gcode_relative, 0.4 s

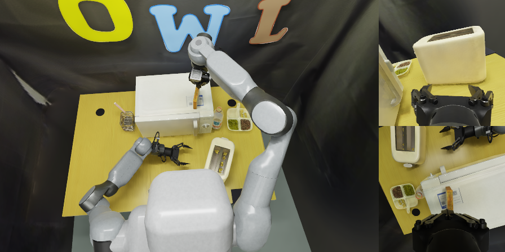R 625 -123 434, 15 -3 -99, 28 96 2, 0. L 398 -64 81, -11 -91 -41, -95 22 -22, 88. Camera 1 -41 1356, 42 -2 -91, -7 -100 -1

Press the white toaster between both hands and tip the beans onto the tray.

T1 G91 G1 X0.0 Y-0.1 Z0.3
T2 G91 G1 X1.0 Y-17.5 Z-7.0 A-3.1 B-1.7 C-2.9 S88.2
